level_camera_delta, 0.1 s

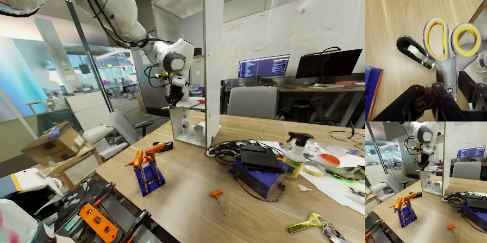R -84 198 691, -34 90 28, 71 5 71, 21. Camera 552, -4 42 91, 99 10 0

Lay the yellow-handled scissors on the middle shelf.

R529491533507537502479
